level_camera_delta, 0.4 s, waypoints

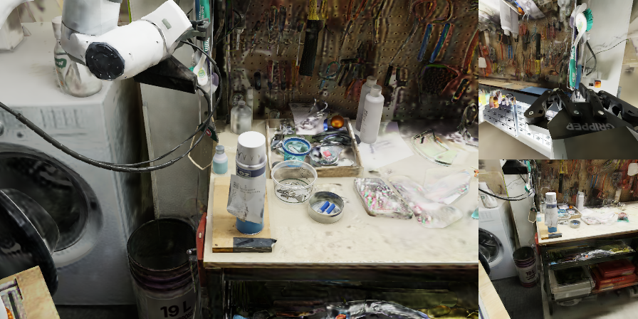R -96 468 1138, 39 17 90, -92 0 40, 45. Camera 913, 0 60 80, 100 0 0

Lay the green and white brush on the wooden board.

R502503509499496501501
